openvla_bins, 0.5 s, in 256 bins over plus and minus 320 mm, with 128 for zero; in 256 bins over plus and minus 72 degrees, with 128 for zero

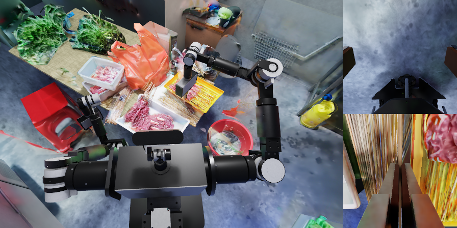R 84 -107 1111, 0 51 86, 64 -67 39, 2. L -528 100 1282, -2 57 82, 72 -57 40, 74. Camera 1048, 0 -51 -86

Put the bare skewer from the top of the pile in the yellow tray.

132 122 134 128 128 128 0 128 128 128 128 128 128 255
